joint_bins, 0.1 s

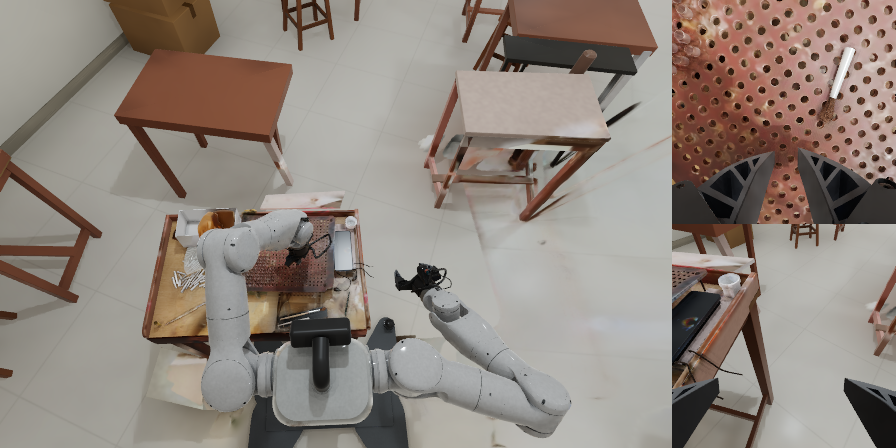R joints -7 21 -30 -132 73 8 -11, 356 -309 145, 78 22 -59, 26 -97 -2, 89. L joints 149 88 -114 -88 122 -2 41, 431 80 106, 1 0 -100, 82 -58 1, 27. Camera -82 -21 1334, 47 -2 -88, -4 -100 1

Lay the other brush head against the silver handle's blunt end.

128 128 128 128 128 128 128 253 133 128 131 139 136 140 130 80
